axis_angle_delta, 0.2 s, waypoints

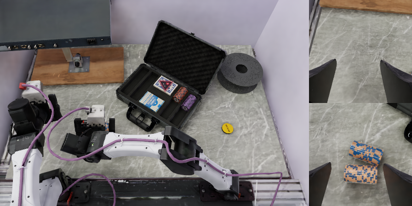R 221 185 96, 88 8 -46, 5 -100 -9, 85. L 271 364 165, 89 12 -44, 13 -99 0, 74. Camera -180 -10 958, 51 -3 -86, -1 -100 2

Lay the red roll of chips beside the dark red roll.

right position: -0.1 -0.1 -1.6; rotation: -0.55 0.18 -0.82 3.0; gripper: 8.5
left position: 0.0 0.0 0.0; gripper: 7.3
